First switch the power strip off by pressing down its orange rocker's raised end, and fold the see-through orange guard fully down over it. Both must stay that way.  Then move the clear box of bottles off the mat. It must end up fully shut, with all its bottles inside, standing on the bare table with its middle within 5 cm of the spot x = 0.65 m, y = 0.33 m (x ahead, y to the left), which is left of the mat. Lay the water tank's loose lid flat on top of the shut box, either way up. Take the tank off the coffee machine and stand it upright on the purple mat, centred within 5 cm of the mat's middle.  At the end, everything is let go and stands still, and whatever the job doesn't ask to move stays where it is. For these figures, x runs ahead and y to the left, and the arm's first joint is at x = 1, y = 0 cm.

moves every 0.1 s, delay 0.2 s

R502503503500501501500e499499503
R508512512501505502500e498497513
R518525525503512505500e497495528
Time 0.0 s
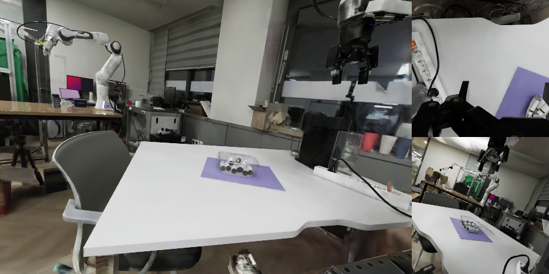C511 R604477379515599498403514481088e595392263

R532542540505520508500e497494546
R549559551507528510500e498494564
R567574555508535510500e503498579
R586585553509541508500e510504590
R604592544509545506500e518511595
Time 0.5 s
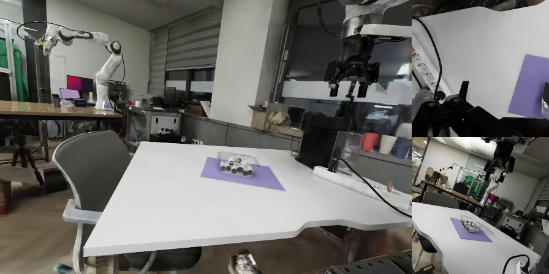C511 R613488388508600501400508500088e595391272

R578567531506533503500e516511572
R587568521506534501500e521518571
R595569511507537499500e527523567
R611575497508541496500e535530567
R587558493505531497500e528525551
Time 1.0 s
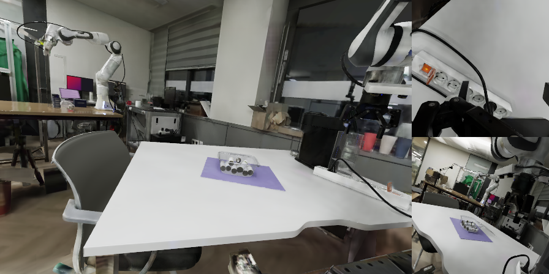C511 R645518398504600508411500545088e600394299

R585557483504529495500e530528547
R576550481505527495500e529528540
R570544479505525494500e527527534
R556534481503519495500e522522526
R535521491502512496500e514515517
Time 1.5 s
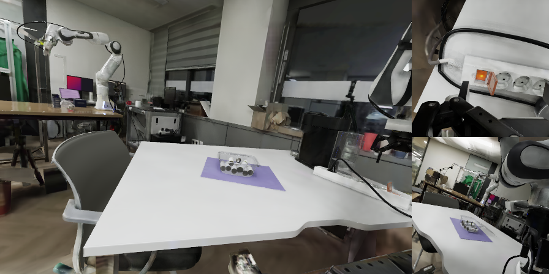C511 R678540390512599511435500576088e610402316

R518508501502507498500
R507500507503504499500
R504497508503503499500
R503497507502502499500
R503498505
